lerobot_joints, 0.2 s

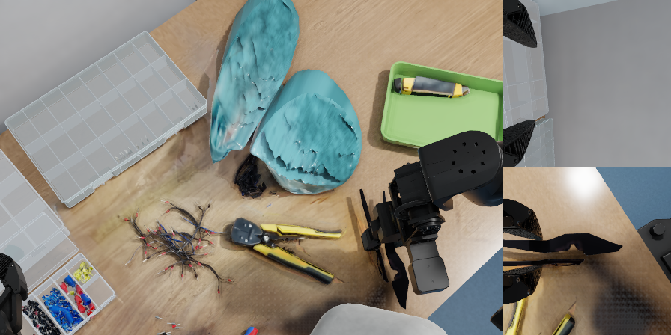R joints 1 -85 39 -126 38 -10 60, 224 -330 40, -1 1 -100, 53 85 0, 35. L joints -2 9 2 -120 9 42 -6, 595 228 231, 96 -14 -26, -14 -99 0, 92. Camera 153 45 1126, 29 -25 -92, -65 -76 0
{"right_j1.pos": 0.5, "right_j2.pos": -85.1, "right_j3.pos": 38.7, "right_j4.pos": -126.4, "right_j5.pos": 38.5, "right_j6.pos": -9.9, "right_j7.pos": 59.7, "right_grip.pos": 38, "left_j1.pos": -1.9, "left_j2.pos": 8.7, "left_j3.pos": 2.4, "left_j4.pos": -119.8, "left_j5.pos": 8.9, "left_j6.pos": 42.4, "left_j7.pos": -5.5, "left_grip.pos": 100}

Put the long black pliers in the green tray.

{"right_j1.pos": -1.2, "right_j2.pos": -95.5, "right_j3.pos": 35.7, "right_j4.pos": -131.8, "right_j5.pos": 31.8, "right_j6.pos": -12.2, "right_j7.pos": 57.7, "right_grip.pos": 0, "left_j1.pos": -1.9, "left_j2.pos": 8.7, "left_j3.pos": 2.4, "left_j4.pos": -119.8, "left_j5.pos": 8.9, "left_j6.pos": 42.4, "left_j7.pos": -5.5, "left_grip.pos": 100}
